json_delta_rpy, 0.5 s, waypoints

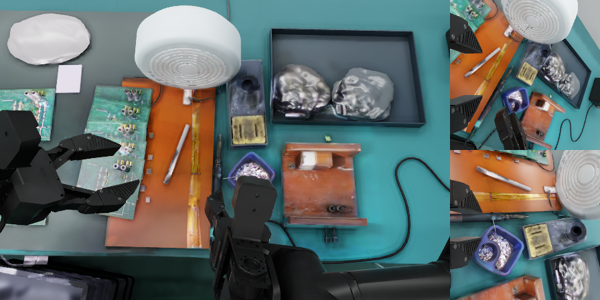R 379 -15 78, 58 9 -81, -11 -98 -18, 33. L 406 153 203, 34 -57 -75, -86 -51 0, 60. Camera 273 -3 753, 28 0 -96, 1 -100 1

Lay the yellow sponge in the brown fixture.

{"right": {"position": {"x": 8.4, "y": 0.4, "z": 10.6}, "rotation": {"roll": -0.3, "pitch": -0.9, "yaw": 0.2}}, "left": {"position": {"x": 0.4, "y": 0.3, "z": 0.2}, "rotation": {"roll": 0.0, "pitch": 0.0, "yaw": 0.1}}}
